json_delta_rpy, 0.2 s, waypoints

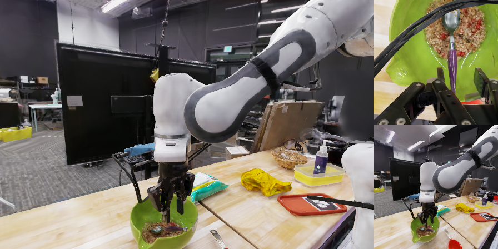R 335 384 110, -2 -2 -100, 15 -99 1, 43. Camera -16 611 419, 79 -59 -18, -59 -81 3

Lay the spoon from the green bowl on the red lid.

{"arm": {"position": {"x": 3.5, "y": 4.8, "z": -33.1}, "rotation": {"roll": 0.8, "pitch": -0.7, "yaw": 0.0}, "grip": 0.50}}
